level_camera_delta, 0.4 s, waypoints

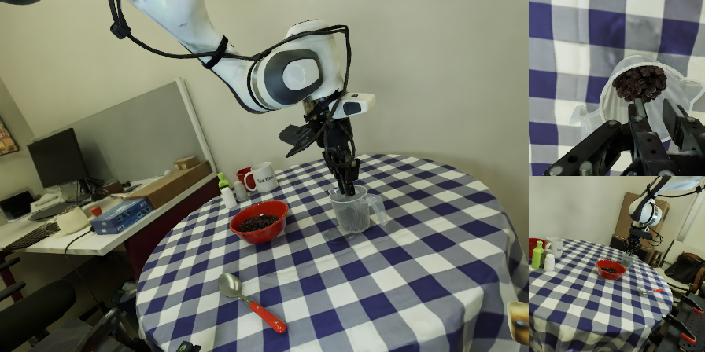R 115 254 542, 1 100 2, -18 -2 98, 23. Camera 343, -9 29 95, 95 30 0

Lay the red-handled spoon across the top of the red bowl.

R474450477497477500502
